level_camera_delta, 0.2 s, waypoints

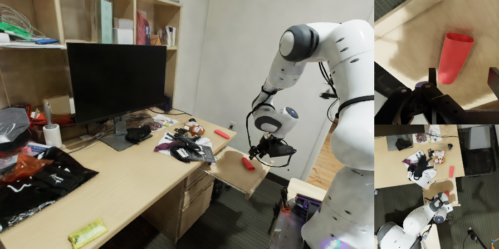R 442 592 951, -13 93 34, -94 0 -35, 61. Camera 603, 4 42 91, 99 -11 0

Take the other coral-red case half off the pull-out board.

R494523514500513500501
